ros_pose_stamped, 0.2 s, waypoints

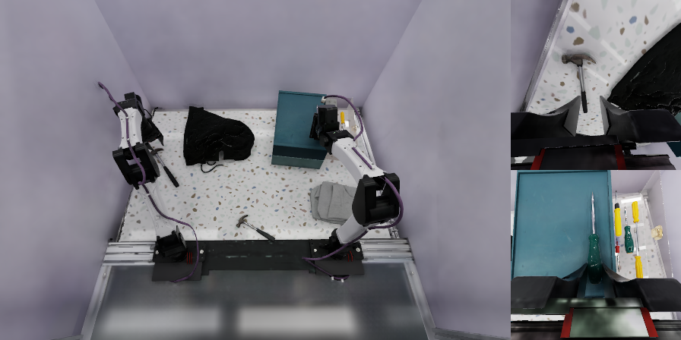R 454 -260 182, 80 -13 -58, -16 -99 0, 29. L 447 451 100, 17 8 -98, 61 -79 4, 38. Camera -173 12 964, 49 0 -87, -1 -100 0
right_pose: {position: {x: 0.4541, y: -0.2599, z: 0.1821}, orientation: {x: 0.887, y: -0.072, z: 0.455, w: 0.037}}
right_gripper: {position: 0.0289}
left_pose: {position: {x: 0.4470, y: 0.4505, z: 0.1003}, orientation: {x: -0.942, y: -0.323, z: -0.092, w: 0.010}}
left_gripper: {position: 0.0375}

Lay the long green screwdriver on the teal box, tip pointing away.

right_pose: {position: {x: 0.4530, y: -0.2586, z: 0.1802}, orientation: {x: 0.889, y: -0.073, z: 0.451, w: 0.033}}
right_gripper: {position: 0.0000}
left_pose: {position: {x: 0.4427, y: 0.4664, z: 0.0802}, orientation: {x: -0.947, y: -0.316, z: -0.060, w: 0.014}}
left_gripper: {position: 0.0364}
